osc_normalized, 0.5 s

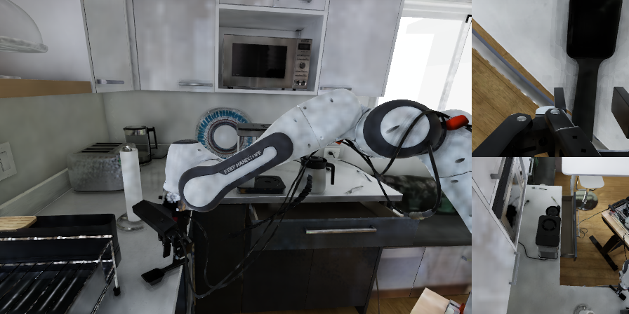R 599 436 238, 3 16 -99, 97 24 7, 40. Camera 62 627 716, 76 -58 -30, -60 -80 3

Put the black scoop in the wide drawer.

[0.003, 0.009, -0.120, -0.005, -0.003, -0.003, 0.08]
